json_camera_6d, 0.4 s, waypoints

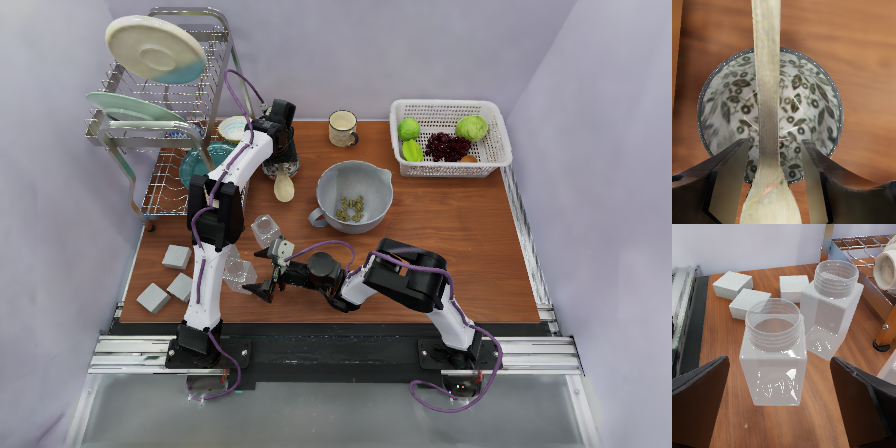R -205 113 914, -98 -20 6, 20 -85 48, 83. L -165 -188 1109, -11 -7 99, 98 -18 10, 42. Camera 965, 1 -48 -88
{"right": {"position": [-0.205, 0.113, 0.914], "rotation": [0.046, -0.483, -0.874, 0.201, -0.853, 0.482], "gripper": 0.083}, "left": {"position": [-0.165, -0.188, 1.109], "rotation": [-0.167, -0.982, -0.088, 0.979, -0.176, 0.098], "gripper": 0.042}}

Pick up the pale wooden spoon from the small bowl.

{"right": {"position": [-0.151, 0.096, 0.894], "rotation": [-0.021, -0.564, -0.826, 0.158, -0.817, 0.554], "gripper": 0.084}, "left": {"position": [-0.170, -0.183, 1.121], "rotation": [-0.160, -0.985, -0.070, 0.981, -0.166, 0.104], "gripper": 0.037}}
